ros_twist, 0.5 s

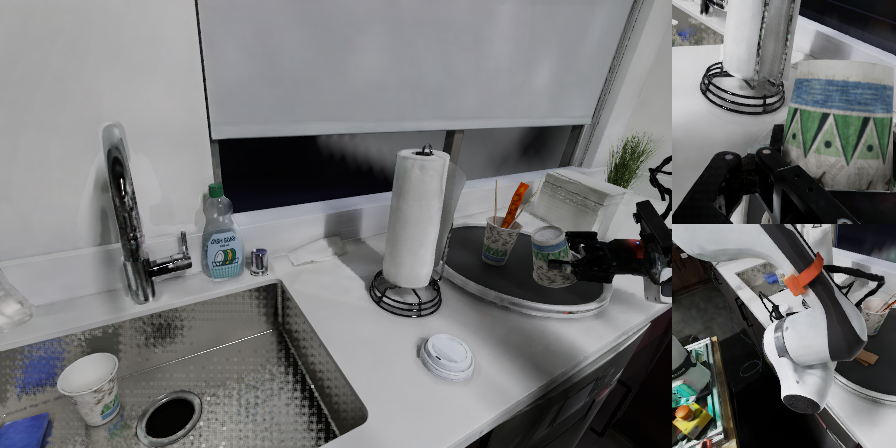R 538 -128 130, 69 70 -20, 73 -65 21, 72. Camera 143 553 461, 83 -36 -42, -37 -93 5

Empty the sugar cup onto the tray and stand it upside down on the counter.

twist: {linear: {x: -0.073, y: 0.123, z: -0.015}, angular: {x: 0.25, y: -0.01, z: 0.06}}
gripper: {position: 0.072}
